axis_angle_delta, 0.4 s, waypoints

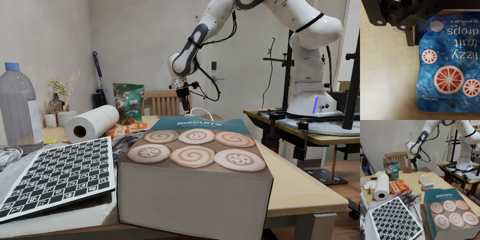R 480 -301 10, -26 6 -96, -23 -97 0, 89. Camera 694 808 230, -14 -97 -21, -99 14 -1

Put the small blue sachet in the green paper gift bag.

position: 0.3 -0.3 -0.6; rotation: 0.17 -0.98 0.05 0.6; gripper: 8.8
